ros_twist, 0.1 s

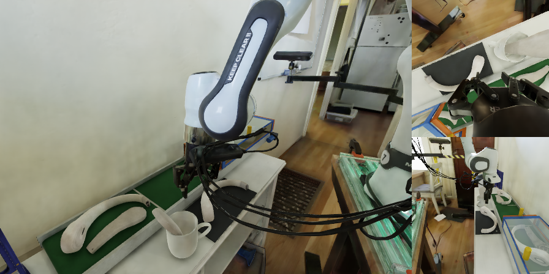R 520 134 111, 4 10 -99, 63 77 11, 67. Camera 318 571 514, 33 -85 -42, -93 -36 0

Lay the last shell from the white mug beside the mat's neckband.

twist: {linear: {x: 0.005, y: 0.091, z: 0.083}, angular: {x: 0.14, y: -0.45, z: 1.47}}
gripper: {position: 0.088}
